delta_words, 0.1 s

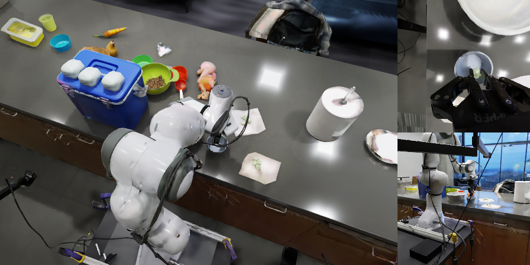R 82 1058 601, 0 100 1, 19 -1 98, 23. Camera 1141, 0 86 52, 100 0 0

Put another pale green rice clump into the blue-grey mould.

R down 8 away 1 tipaway 0 open 1
